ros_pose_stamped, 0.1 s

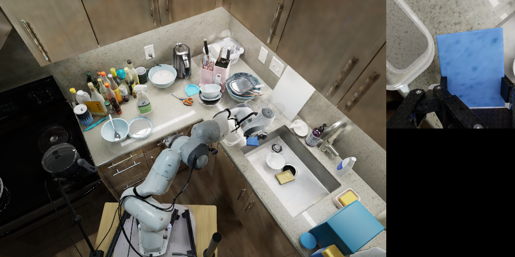R 507 -590 257, 15 2 -99, -15 -99 -5, 65. Camera -315 -212 1604, 55 0 -83, 1 -100 1
pose: {position: {x: 0.5074, y: -0.5904, z: 0.2567}, orientation: {x: -0.994, y: 0.079, z: -0.073, w: 0.018}}
gripper: {position: 0.0646}

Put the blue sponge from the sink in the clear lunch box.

pose: {position: {x: 0.5188, y: -0.5527, z: 0.2698}, orientation: {x: -0.998, y: 0.000, z: -0.066, w: 0.016}}
gripper: {position: 0.0241}
